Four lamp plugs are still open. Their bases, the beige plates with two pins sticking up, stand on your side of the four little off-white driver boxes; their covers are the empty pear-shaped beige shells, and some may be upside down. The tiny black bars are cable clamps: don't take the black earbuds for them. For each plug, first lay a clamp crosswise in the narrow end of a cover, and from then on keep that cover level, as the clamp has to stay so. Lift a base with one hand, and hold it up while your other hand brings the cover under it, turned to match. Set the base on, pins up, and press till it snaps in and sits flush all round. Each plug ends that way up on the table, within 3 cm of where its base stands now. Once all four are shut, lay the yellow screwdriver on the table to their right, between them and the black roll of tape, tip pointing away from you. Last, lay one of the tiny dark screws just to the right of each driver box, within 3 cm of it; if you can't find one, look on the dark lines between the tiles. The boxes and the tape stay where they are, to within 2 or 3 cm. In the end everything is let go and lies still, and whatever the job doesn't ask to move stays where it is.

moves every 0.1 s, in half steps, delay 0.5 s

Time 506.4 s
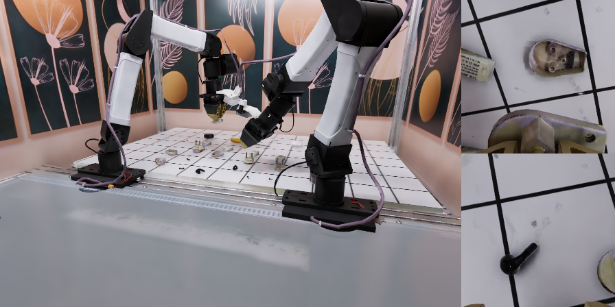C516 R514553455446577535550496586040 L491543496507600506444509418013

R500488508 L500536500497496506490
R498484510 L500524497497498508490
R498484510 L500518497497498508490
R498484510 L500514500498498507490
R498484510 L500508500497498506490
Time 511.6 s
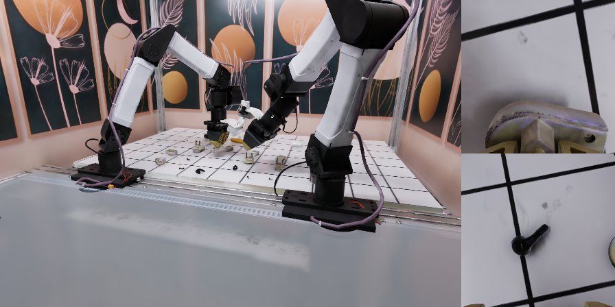C516 R515553452447578533550497586040 L491566495497600500445499417013

L501528501500500500516
L501528501499500501516
L501524501499500501514
L501520501
L499518499
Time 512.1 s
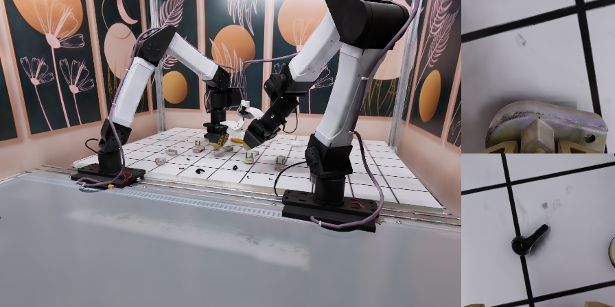C516 R515553452447578533550497586040 L492568495498600501445500417013

L497512497
L497506497
L494456491
L490408484501500499500
L493390487503502494500
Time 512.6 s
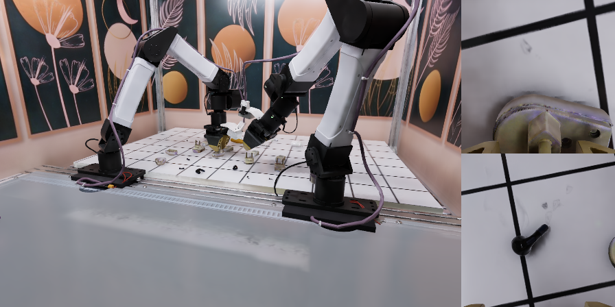C516 R515553452447578533550497586040 L492570495499600501445500417028

L503378494507502490500
L475396485507510490500
L440420469504520496500
R509516497488498484500 L414444461506530494500
R518534496475494469500 L410456462511536492500
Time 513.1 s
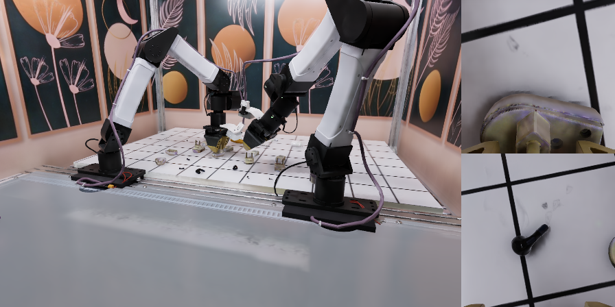C516 R515553452447578533550497586040 L491569494497600500445498417028

R525538503470490457500 L417478466513538490500
R530542499465486450500 L430494474516540488500
R531534498464480443500 L448520484514532489500
R533526502463478439500 L462536492513526490500
R534522506464476437500 L479548495506516497500
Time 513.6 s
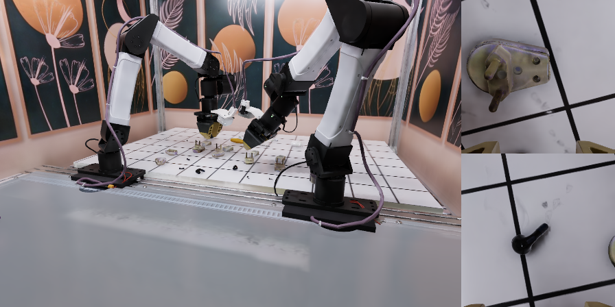C516 R515553453449580532550498586040 L483556491501600503438503422028

R535522505464476437500 L485554496499508504500
R534520506467478440500 L496528499499504504500
R531518512470478443500 L497510500496500507500
R521518522477482453500 L500492500
R512520530485484462500 L501488501
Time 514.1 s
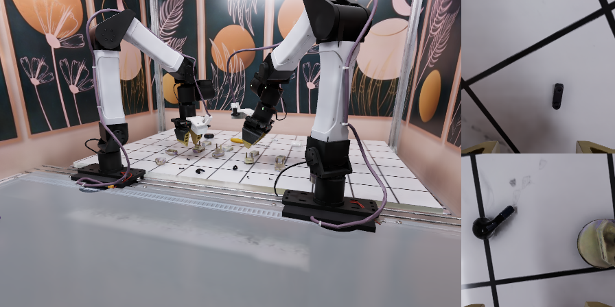C516 R517554461470594516543499590040 L466563483502600504424504435028

R512526519490492476500 L503484503
R515532507493498487500 L503484503
R519532490492498491500 L503484503
R516530490490498493500 L503484503
R513530487492498491500 L501486501
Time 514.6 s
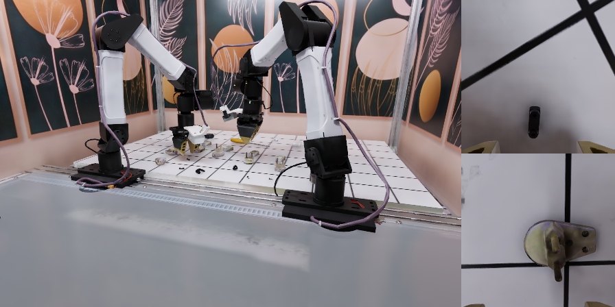C516 R517553472494600505533497595040 L464569482498600501423499437028

R514530489492498491500 L499490499
R514530489492498491500 L496494499
R514530489492498491500 L497494500
R513528487492500491500 L500496500
R511524489493500493500 L501496501
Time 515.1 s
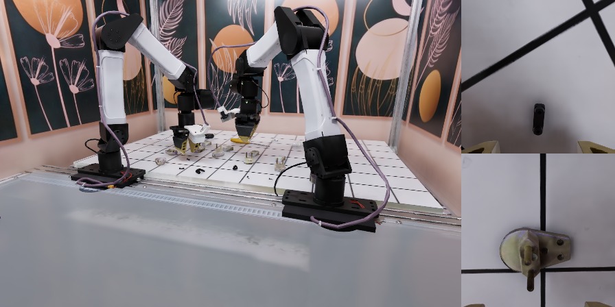C516 R516554475497600505531496595040 L465569482498600501423499437028

R509514494 L501496501
R506504497 L501496501
L501496501
L501496501
L501496501
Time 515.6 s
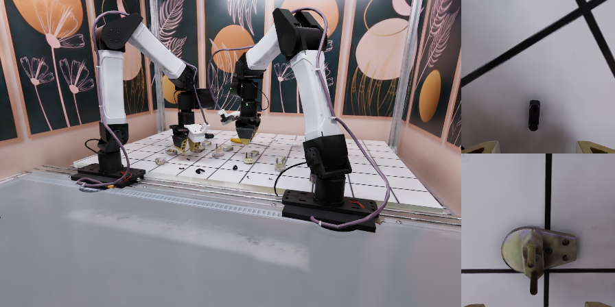C516 R517556474499600503530497595040 L464568482497600500423498437028

hold
hold
hold
hold
hold
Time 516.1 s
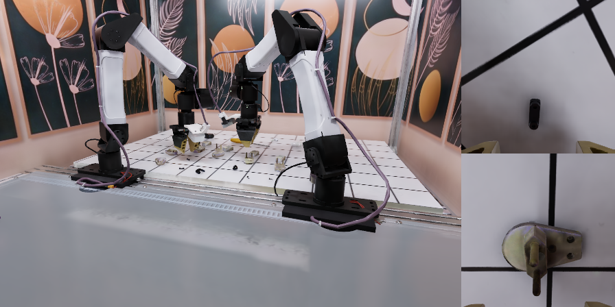C516 R518557474501600502530498595040 L464568482497600501423498437028

L507514504501504496500
L511528509504510493500
L510540507503512494500
L503552500501514499500
L496550496497510503500
L493548493496508504500
L492538494496506504500
L493532493496506504500
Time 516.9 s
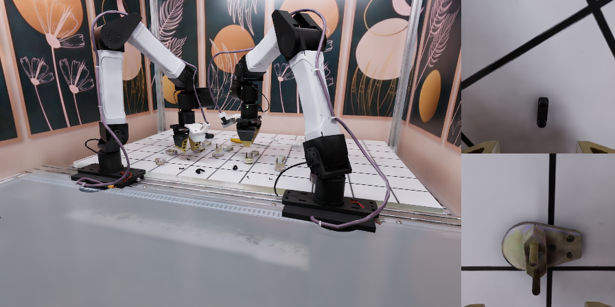C516 R518558474501600502530498595040 L465568483499600502422501437028

L494530494496504504500
L494528494496504504500
L494528494496504504500
L494526494497504503500
L494524494
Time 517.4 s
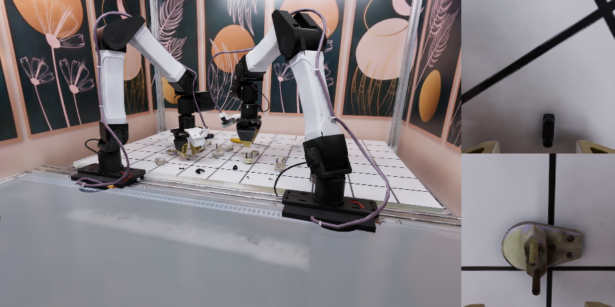C516 R518558474501600502530498595040 L466571483500600503420502440028

L496514496
L500506500
hold
hold
hold
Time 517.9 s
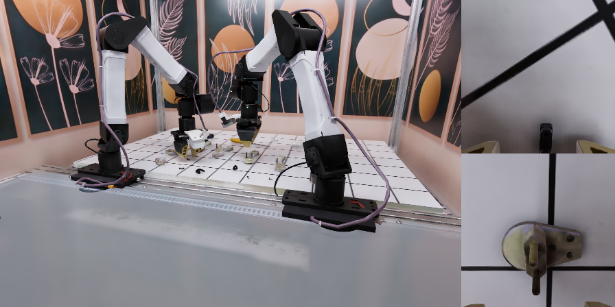C516 R518558474501600502530498595040 L465573482499600502419500441028

L497502497
hold
hold
hold
hold
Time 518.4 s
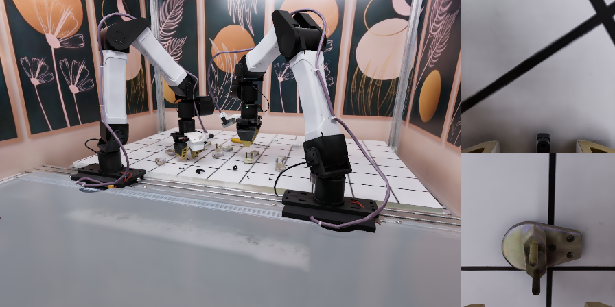C516 R518558474501600502530498595040 L465575482499600502419500442028

L499500499499500501472
L499500499499500501472
L499498499500500500491
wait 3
L497458494500498500497
L495418489500496497497
L489416511504470493497
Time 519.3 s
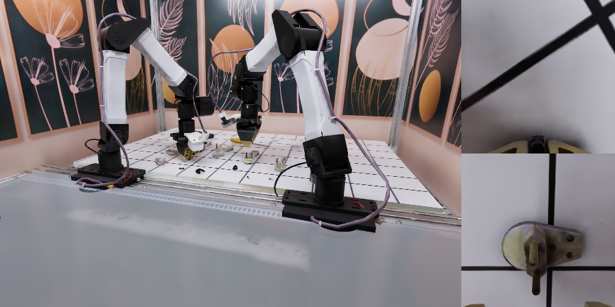C516 R518558474501600502530498595040 L465575482498600502419500442004

L490426538509446489497
L477452545504422490497
L470466541500410494497
L473464538500406494497
L480460539502404493497
L481458538503404492497
L481460535503404492497
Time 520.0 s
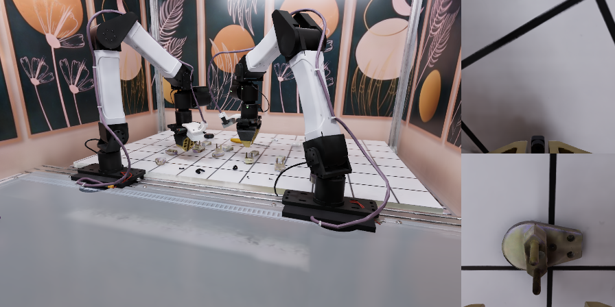C516 R518558474501600502530498595040 L462567485500600503428502431004

L478470532500404497497
L477476531499402499497
L478478532499402499497
L475482532497402500497
L474480534497404500497
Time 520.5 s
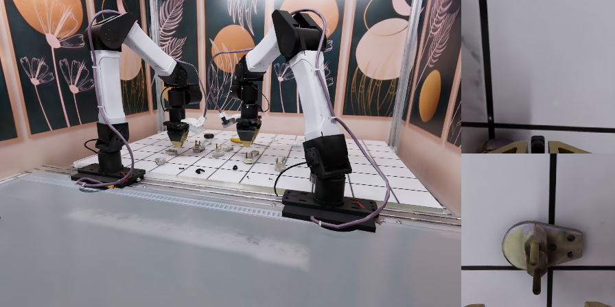C516 R518558474501600502530498595040 L455565491499600501476501403004

L474474539499406499497
L475474543503416497497
L477474548504426496497
L483496534503452497497
L487514521499472499497
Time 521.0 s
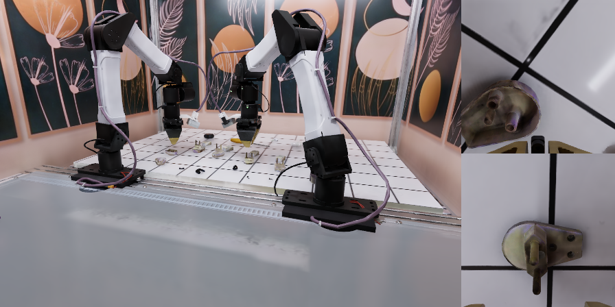C516 R518558474501600502530498595040 L448563497498600499533500406004

L497514511499486499497
L503508511501492499497
L507502510503494497497
L507500510506496497497
L507500510504496496497
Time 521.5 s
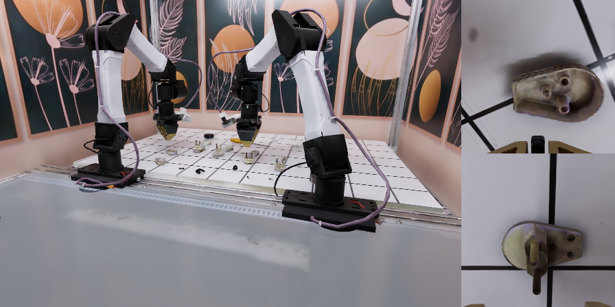C516 R518558474501600502530498595040 L442561503499600499570500428004

L507500510504496496497
L506500509
L506500506
L503500503
hold
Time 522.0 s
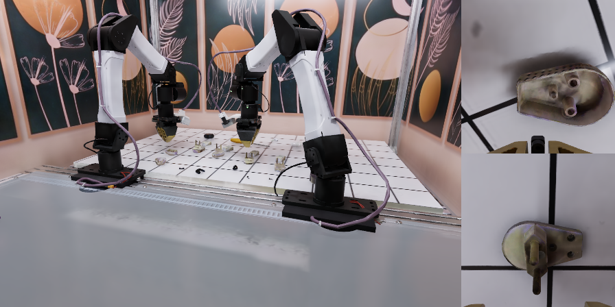C516 R518558474501600502530498595040 L440563503498600497572499431004

hold
hold
hold
L503514506503504500497
L505530511504508499497
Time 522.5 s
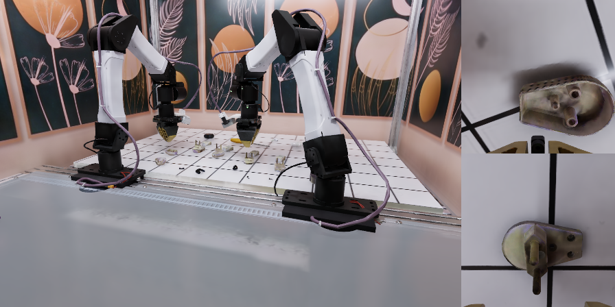C516 R518558474501600502530498595040 L441563504499600498573500432004

L503542509503510500497
L500544503501512501497
L499532501501512501497
L499520501500508500497
L501508504501506501497
L500504503
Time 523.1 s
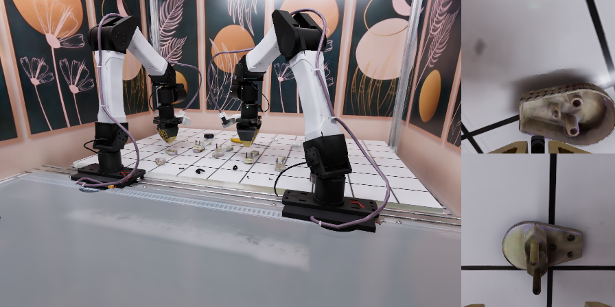C516 R518558474501600502530498595040 L441566504500600499573499432004

hold
hold
hold
L499502499499506501514
L499502499499506501506
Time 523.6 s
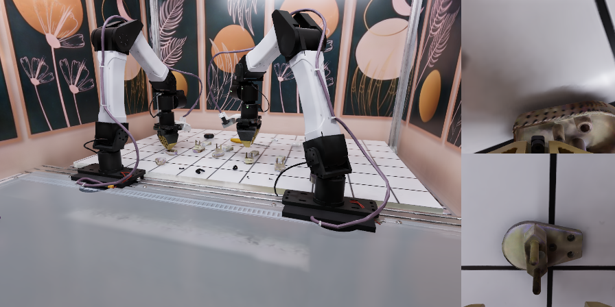C516 R518558474501600502530498595040 L441571504499600498572499430004

hold
hold
hold
hold
hold
hold
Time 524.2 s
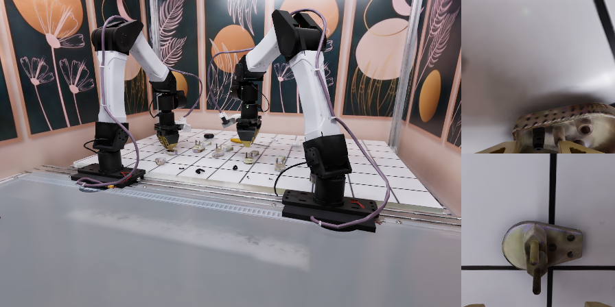C516 R518558474501600502530498595040 L441571504499600498571499429011

hold
L507458507509500494500
L515416513517500489500
L525414523540502469500
L533422534559504451500
L529442519567508440500
L525454512567510437500
L521452507566510439540
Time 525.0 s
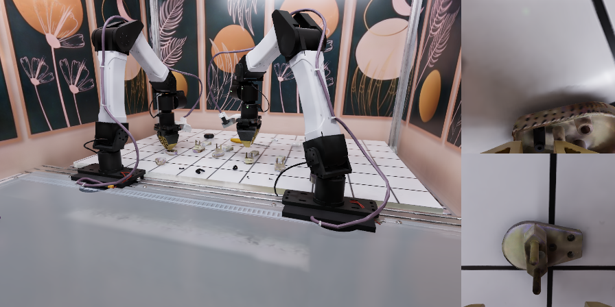C516 R518558474501600502530498595040 L441570504499600498570499428009

L520444506566512439540
L514454500556510448540
L509466494547508457529
L504496493523504475519
L497522491502498490505
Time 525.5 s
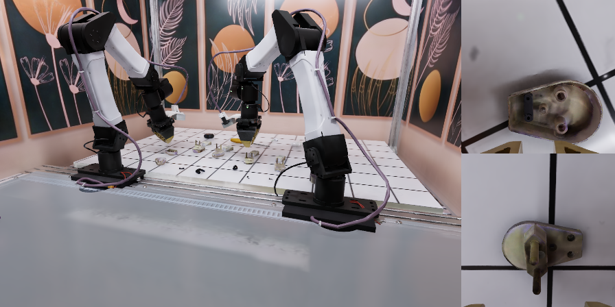C516 R518558474501600502530498595040 L442563502520595522569502428009

L501514501
L504500510503500494500
L505484517510500493500
L507480518513500493500
L510482519513502493500
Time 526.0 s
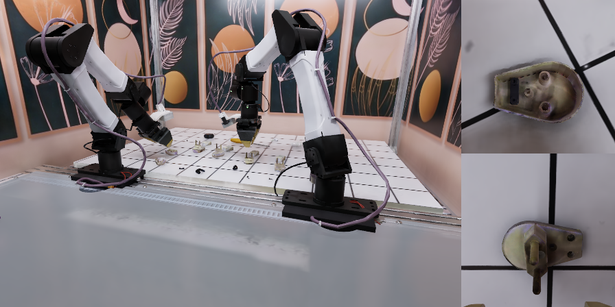C516 R518558474501600502530498595040 L440563497542580543570502429076

L510482519513502493500
L510482516510502493500
L507486510509500494500
L504490504506500497500
L503494503
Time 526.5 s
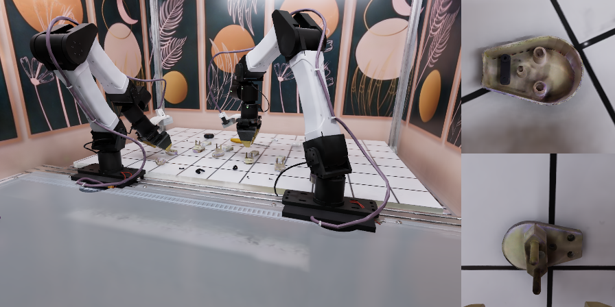C516 R518558474501600502530498595040 L439567495541583539571498430076

hold
hold
hold
hold
R498520507503498503500 L511500528506494497500
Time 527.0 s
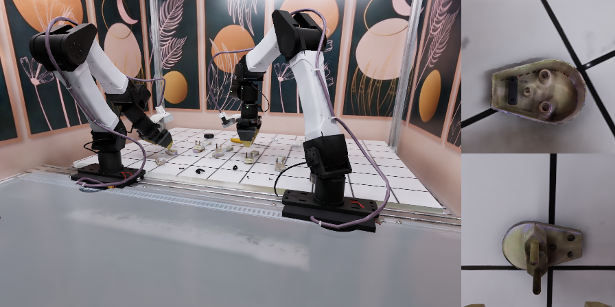C516 R518558474501600502530498595040 L440565497543579543571500429076

R498540516507494504500 L520496558513488496500
R498552516507492504500 L530504560511490497500
R494554520508492503500 L532510553506490500500
R491552520508492503500 L526504544508492500500
R491558517506492503500 L521500541508492500500
R493554513501494501500 L511506534508492500500
R493548510 L504516524507494502500
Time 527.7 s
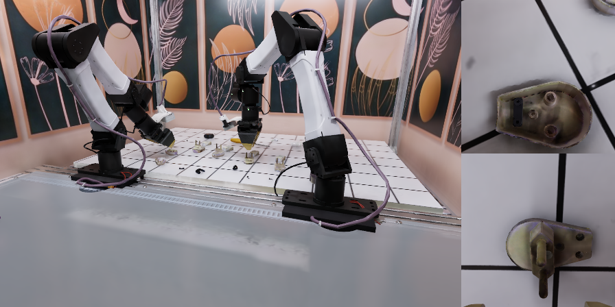C516 R519560472502600500530499596040 L442564500544577545571501430076

R491538511 L497520511503496503500
R493530510 L493526498497496506500
R491528511 L493518498497496506500
R491528511 L493512501498496507500
R491528511 L494508503500496506500
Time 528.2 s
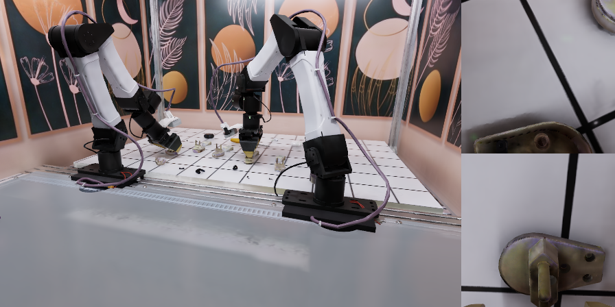C516 R520566472501600502526498597040 L447570504544578544572498431076

R491528511 L494508503500496506500
R491528511 L494508503500496506500
R493522510 L494508503500496506500
R493512507 L493508501
R494504506 L496506501
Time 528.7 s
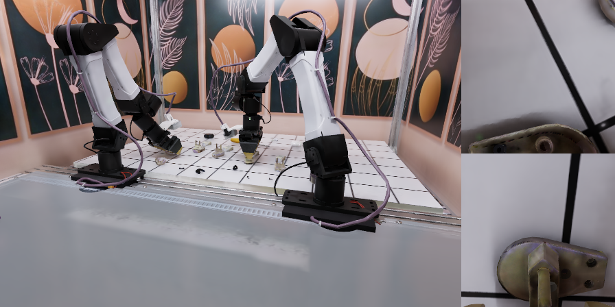C516 R520567472501600502525498597040 L447572504544578544572498431076

R496500504 L497502500
hold
hold
hold
hold
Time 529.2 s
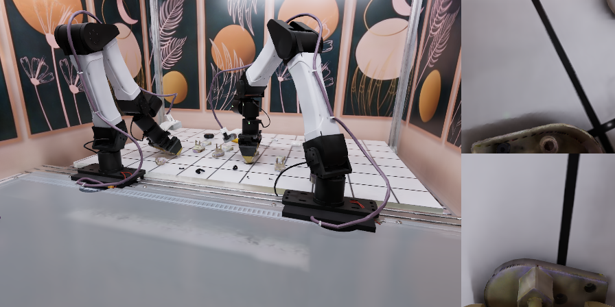C516 R519570473501600502525498597040 L447573504542579545573500432076

hold
R499498501500500500460 L500500500499500499460
R499498501500500500460 L500500500499500499460
R500498500500500500483 L500500500499500499460
R503504494496500499487 L500500500499500499460
R501502496497500500487 L500500500500500500460
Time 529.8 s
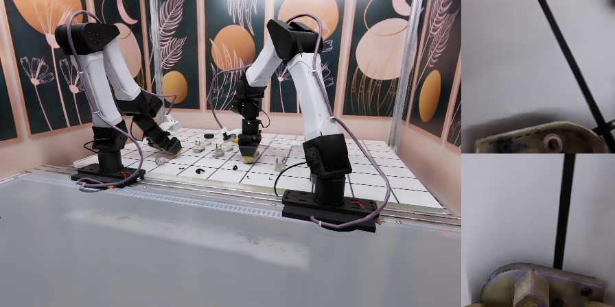C516 R519571474501600502525498597040 L446573504541579545574500432076

R501502496497500500487 L500500500500500500460
R500502494
R500502494
R504452485499496499490
R507402476499494499490
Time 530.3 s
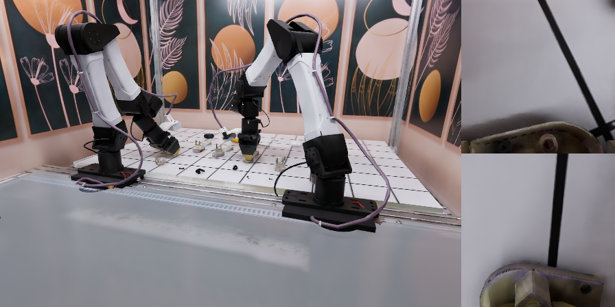C516 R519570474501600503525497597013 L446573504541579545574500432054

R509372475503486497490
R509350480511478497490
R509340478516466499490
R513344470514458497490
R519348471513454496490
R523348472516452496490
R520352469514452500490
